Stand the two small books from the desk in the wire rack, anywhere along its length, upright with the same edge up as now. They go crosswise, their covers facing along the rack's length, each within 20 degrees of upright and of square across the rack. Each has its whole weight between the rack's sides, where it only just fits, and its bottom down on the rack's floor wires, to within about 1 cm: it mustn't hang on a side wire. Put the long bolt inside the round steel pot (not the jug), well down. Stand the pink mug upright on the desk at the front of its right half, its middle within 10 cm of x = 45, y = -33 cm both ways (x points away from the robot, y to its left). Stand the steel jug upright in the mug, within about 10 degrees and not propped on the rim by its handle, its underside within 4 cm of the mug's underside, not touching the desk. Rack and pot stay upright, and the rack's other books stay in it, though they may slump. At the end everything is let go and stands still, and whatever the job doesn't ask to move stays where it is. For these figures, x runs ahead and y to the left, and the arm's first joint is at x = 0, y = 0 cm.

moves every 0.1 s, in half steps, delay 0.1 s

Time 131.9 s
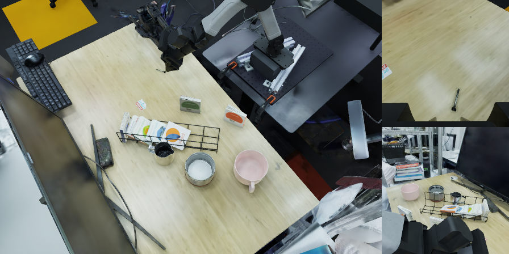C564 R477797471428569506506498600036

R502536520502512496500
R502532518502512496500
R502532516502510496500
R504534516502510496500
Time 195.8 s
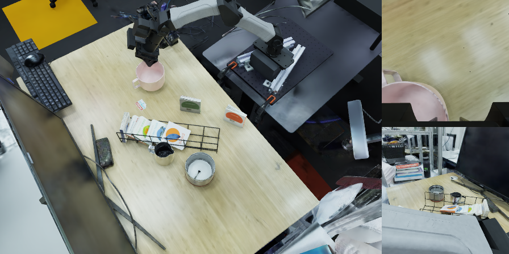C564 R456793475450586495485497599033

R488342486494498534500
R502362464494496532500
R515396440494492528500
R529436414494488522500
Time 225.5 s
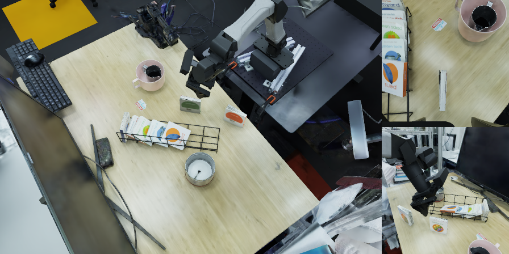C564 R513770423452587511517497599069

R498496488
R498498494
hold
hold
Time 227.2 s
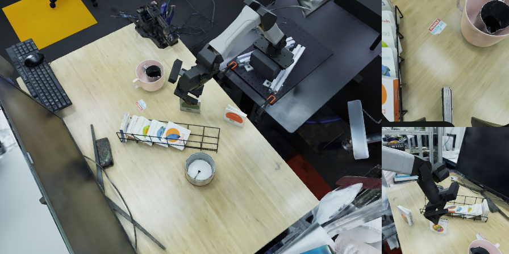C564 R502784423453587513521496598069

R494542500496494496500
R494538500496494496500
R496538500496494496500
R498538502496494496500
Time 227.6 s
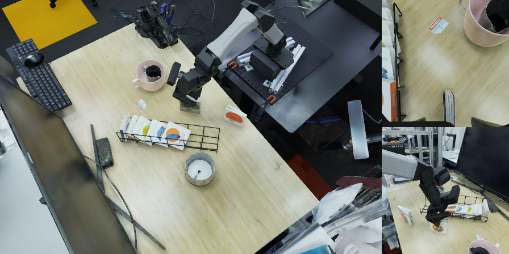C564 R500788423452587513520497598069

R496540504496494496500
R498536504496494494500
R500532504496494494500
R502526502496494496500
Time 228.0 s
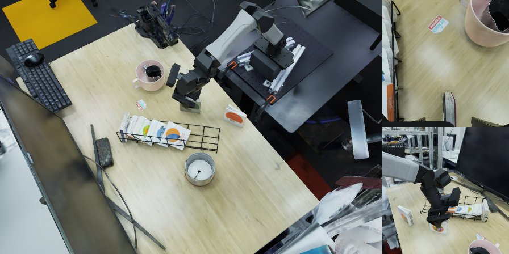C564 R499790423452587513520497598069

R504522500496494496500
R504520500496494496500
R504518500496494496500
R504514502498494496500
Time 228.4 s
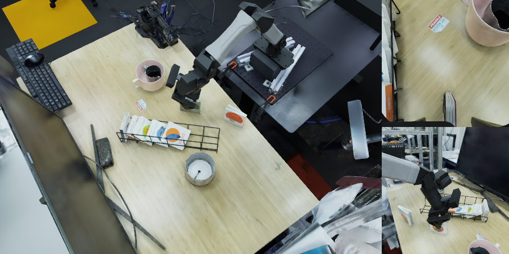C564 R499792423453587512520497598069

R502508502
hold
hold
hold
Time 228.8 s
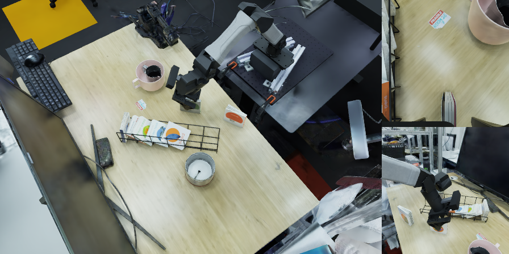C564 R500793423454588510517498598069

hold
hold
R500498502500502500460
R500498502500502500460
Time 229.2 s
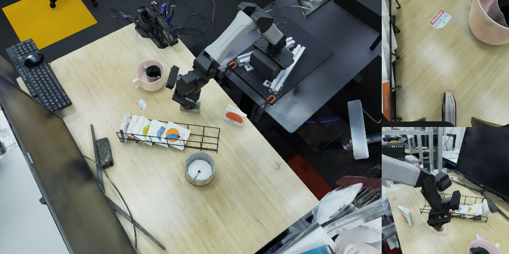C564 R500793423454588510517498598062

R500498502500502500460
R500498500500502500468
R500498500500500500485
R500498500500500500486
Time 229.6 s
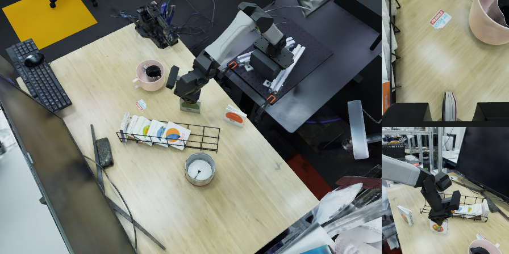C564 R500793423454588510517498598015

R500498502500500500486
R500498500500502500486
R500498500
R500498500
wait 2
R494450496494494508490
R488402492488486518490
R490392492490472518490
R490386492490458518490
R492402492494448516490
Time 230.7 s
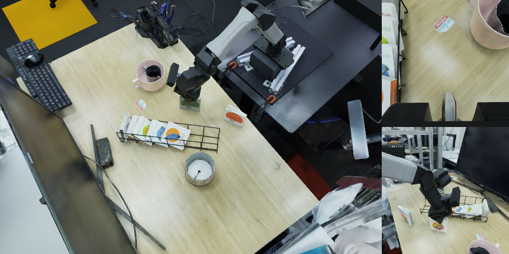C564 R499787423451587505512500599015

R498428494500442512490
R500446494502438508490
R502448490504436508490
R500442486502436510490
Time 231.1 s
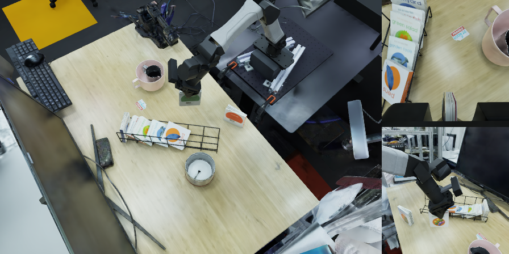C564 R500780423451587493484499599015

R500434482500436512490
R500428474496436514490
R498426468496436514490
R501428450494436516490
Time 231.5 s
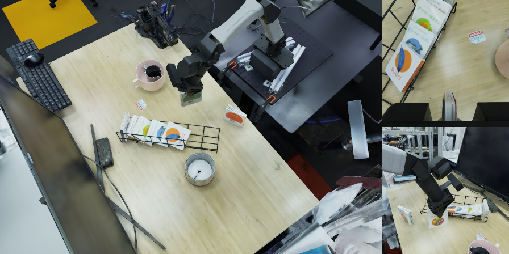C564 R502778423455588484460497592015

R501428436494436516490
R507450420496438512490
R515480410500440506490
R521508418504450500490
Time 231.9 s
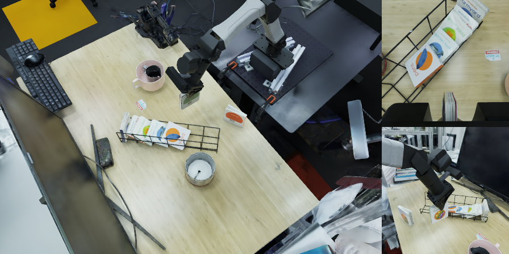C564 R501771416456585470438496579015

R529524420508448496490
R531518424508446498490
R525500418504442502490
R523488412500440506490
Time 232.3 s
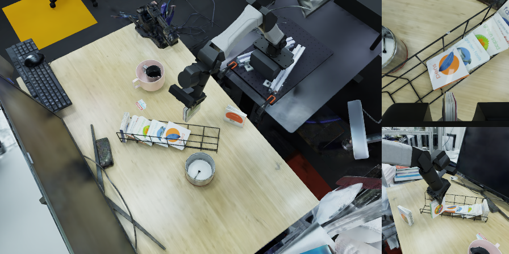C564 R504776405466587464422495562015

R523490416498440506490
R523498428500444504490
R523504448502452502490
R520506458502458502490
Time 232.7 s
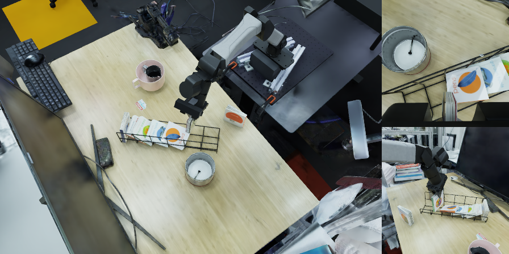C564 R506775393475586455408493538014

R518504464502462502490
R516500464500466502490
R514498464498470502490
R516498468500472502490
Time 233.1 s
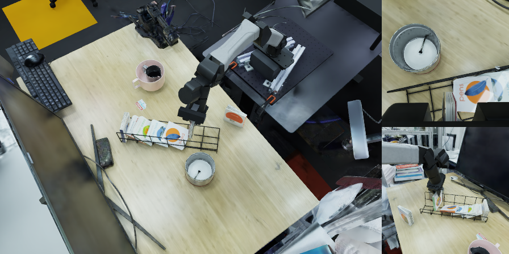C564 R507776390481586453404493527014

R516500468500474502490
R516500468500474502490
R516502470500476502490
R514500476500480502490
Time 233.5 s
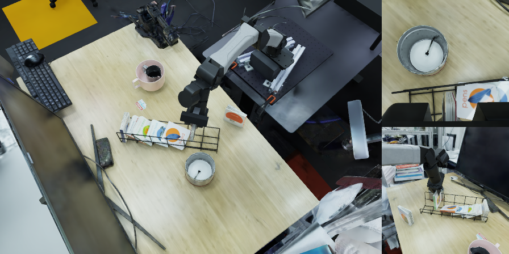C564 R508777387485586452402493518014

R512498482498484502490
R510496484498488502490
R510494486498490502490
R508494486498492502490
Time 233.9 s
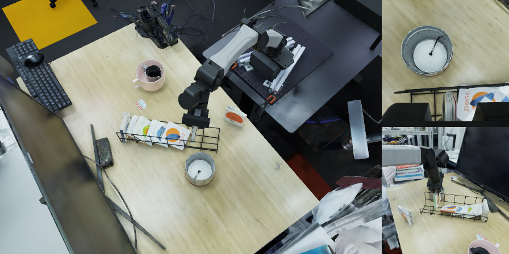C564 R508777386487586451401493514014

R508494486498492502490
R508494486498492502490
R506496490
R502500494
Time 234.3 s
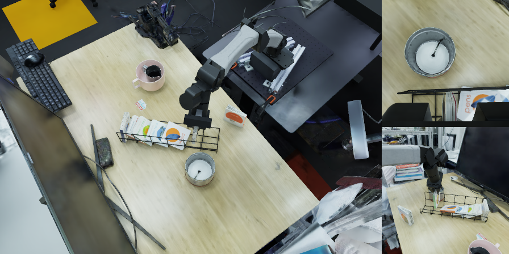C564 R510777384488586450401492511014

hold
R498502502
hold
hold
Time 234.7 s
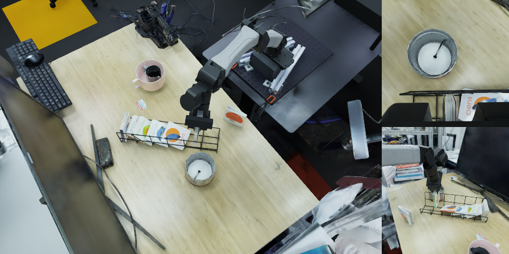C564 R510777384488586450401492510014

hold
R498506502502502498490
R498512502
R500516504
R500520504504502496490
R500524504504502496490
R500526504504502496490
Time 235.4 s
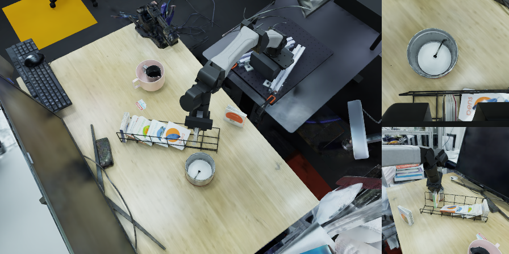C564 R510778384489586451401493510014

R502524506504502496490
R502522506
R502520506504502496490
R502528506504502496490
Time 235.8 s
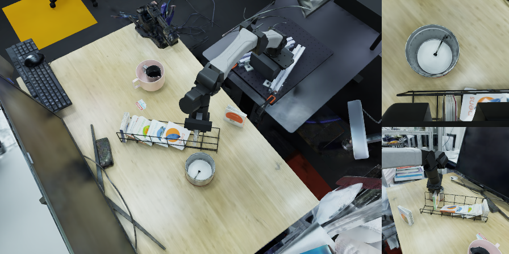C564 R510780384490587451401494510014

R502530506504502494490
R502530506504502496490
R502524506504502496490
R502520506
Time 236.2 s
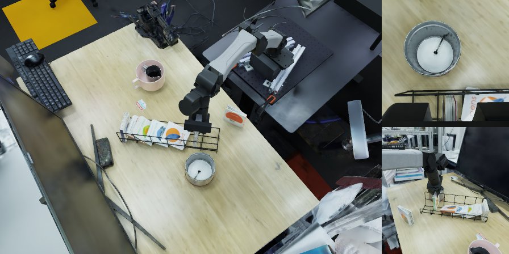C564 R510782384491588453401495510014

R500518506
R500518506
R502516506
R500514504
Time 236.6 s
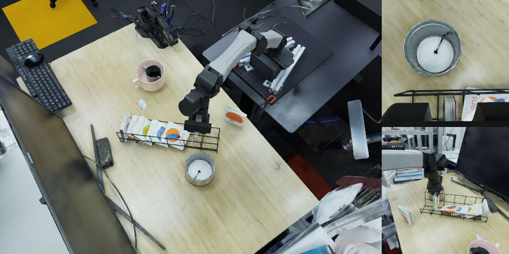C564 R510783384491588453401495510014

R502514504
R502512504
R502510504
R498504500
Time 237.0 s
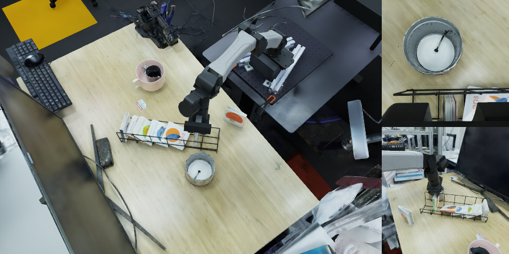C564 R511785385492588454401496509014

hold
hold
hold
R498496498
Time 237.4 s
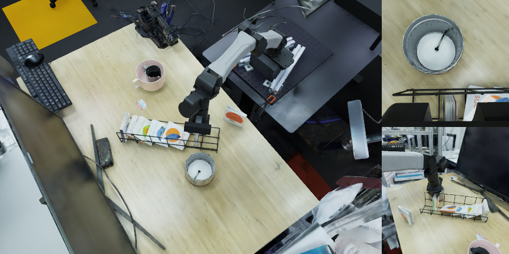C564 R511785385492589454401496509014

R498496498
R498496498
R498496498
R498496498
R498496498
R498496498
R498496498
R498496500
R498496500
hold
R496502498
R494506496
R494510494
R492514492
R490516490498500502490
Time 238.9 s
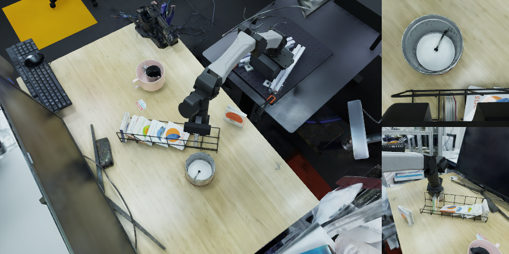C564 R510786385492589454401496510014

R488512490
R490510490
R494514494
R498518496500500500490
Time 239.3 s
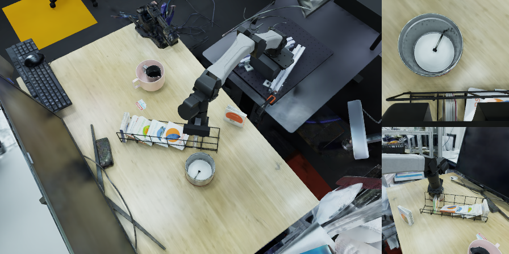C564 R510788384492588454401496510014

R498524498
R500524500502500498490
R500528500
R502530502504500496490
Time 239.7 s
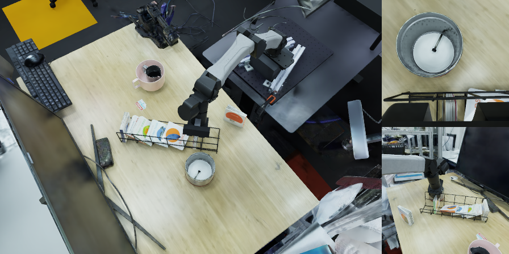C564 R510789384492588454401496510014

R502534502506500496490
R504534504506500496490
R504530504506500496490
R500500500500500500490
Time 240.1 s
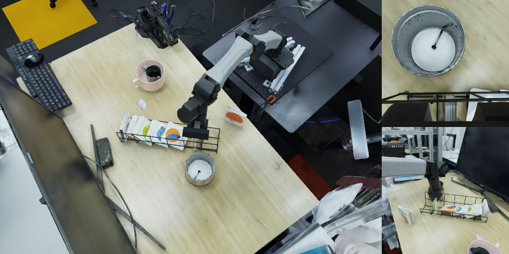C564 R510792384493589455401497510014

hold
R500498500
hold
R500500500500500500521
R500500500500500500521
R500500502500500500520
hold
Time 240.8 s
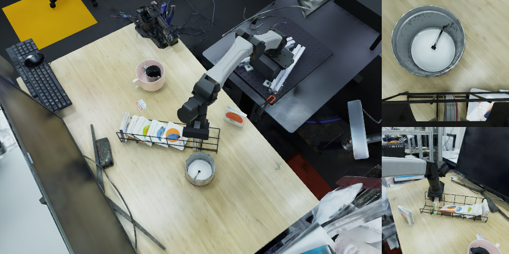C564 R510792384493589455401497510036

hold
hold
hold
hold
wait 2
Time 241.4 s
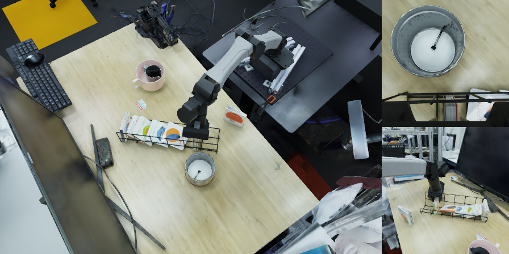C564 R510792384493589455401497510035

hold
R500496500
R500496500
R500496498
R500494498
R500494500
R500494500
R500496500
R500496498
R500496500
R500496500
R500496500
R500496500
R500496500
R500496500
R500496500
R500496500
R498494498
R498494498
R498494498
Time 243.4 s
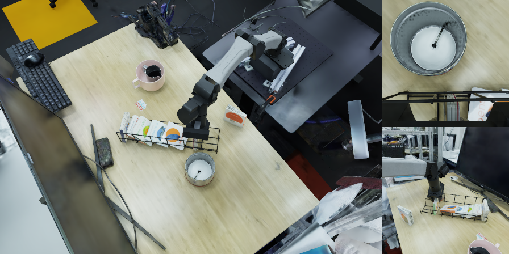C564 R510793384493589455401497510035

R498494498
R498494498
R498494498
R494448494492500508500
R492400490484500514500
R494364490478504518500
R496346492476508520500
R510376500480520516500
R518422506486530508500
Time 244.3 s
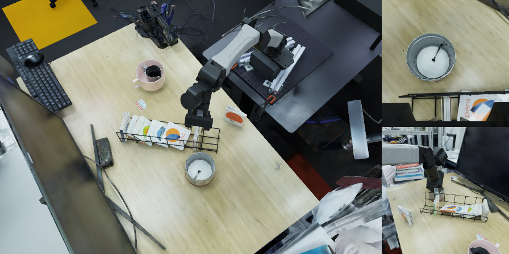C564 R509769383483581444402488514035

R532480514496542498500
R538512514500548492500
R540526516502554490500
R536520516500558490500
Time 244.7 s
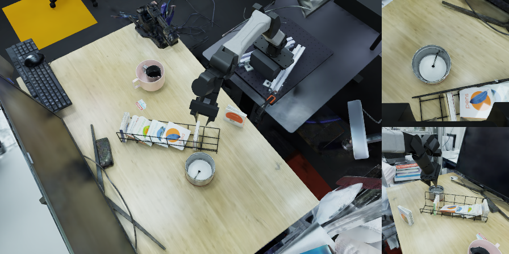C564 R515765385475580446405490530035

R532508516498560494500
R528498516496560496500
R530498518496560496500
R532502520496562496500
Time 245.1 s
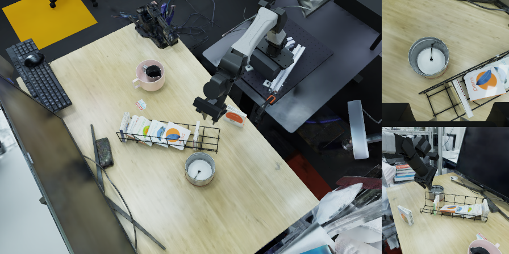C564 R522766388465582455417495556035

R534506522498562494500
R536510524498562494500
R538512526500562494500
R542514532502562492500
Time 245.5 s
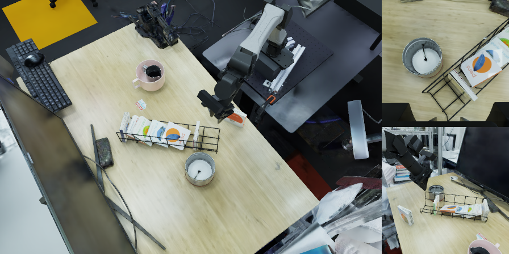C564 R528765389456582463435499576035

R544514537504560490533
R546516541506560490533
R547518547508562488521
R549518547508562488500
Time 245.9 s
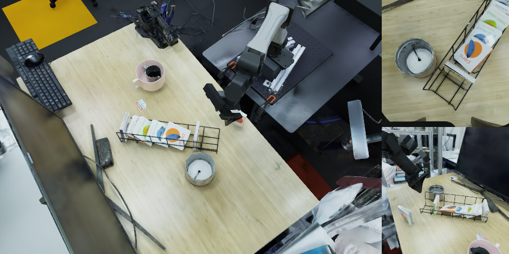C564 R533765390451583472455503589069

R551518549508562488500
R551514549508560490500
R549510549508560490500
R549508549508560490500
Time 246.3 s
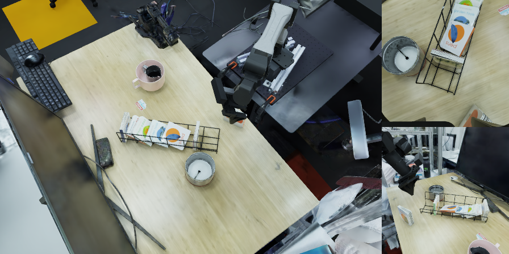C564 R540766393450586486481505598069

R547506547508560492500
R548502543506560492500
R546496539504560494500
R544496535504556496500
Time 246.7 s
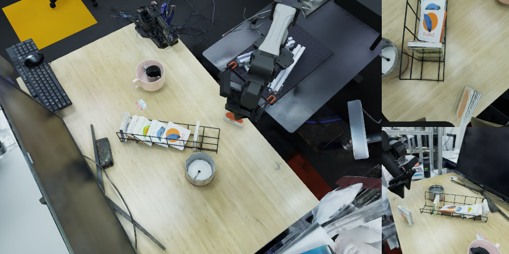C564 R548767398454589502511504599069

R530496528506544498500
R526500524506538498500
R522502522506534498500
R520506520508530498500
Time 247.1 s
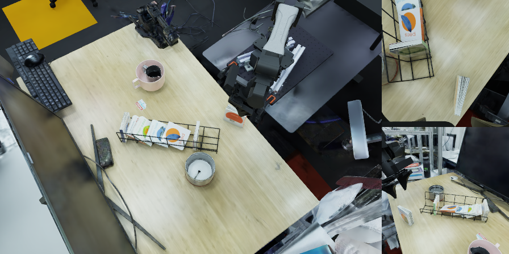C564 R552766401456590510529504596069

R522508518508528496500
R516508514508520498500
R516516512510518496500
R518520512512516496500
